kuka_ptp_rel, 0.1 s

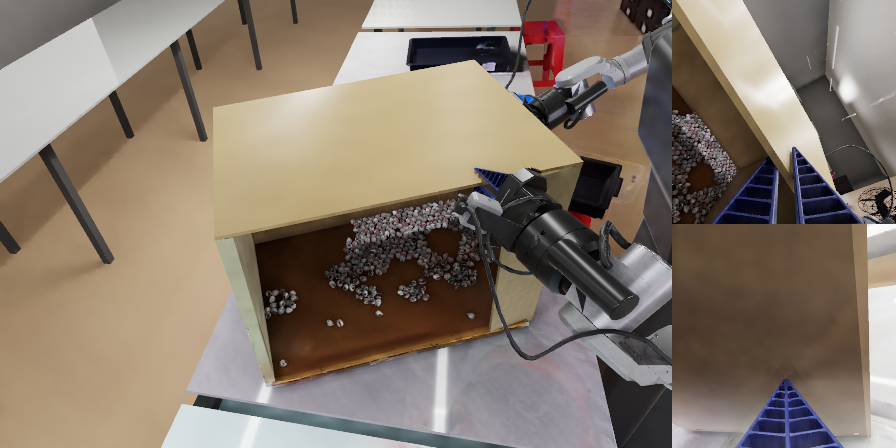R joints 35 -65 -3 -123 23 -20 1, 328 -258 192, 78 58 -26, 48 -81 -34, 0. L joints -2 42 20 -132 107 51 71, 370 128 406, 56 -83 0, -41 -28 87, 15. Camera 425 753 848, 21 -72 -66, -97 -21 -8

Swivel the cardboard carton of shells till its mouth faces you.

R: PTP_REL {A1 -1.08, A2 -0.79, A3 0.12, A4 0.87, A5 -0.76, A6 -0.10, A7 1.09}
L: PTP_REL {A1 0.04, A2 -0.03, A3 -0.60, A4 -0.77, A5 -0.82, A6 -0.56, A7 -0.69}
L: GRIP(0.0)
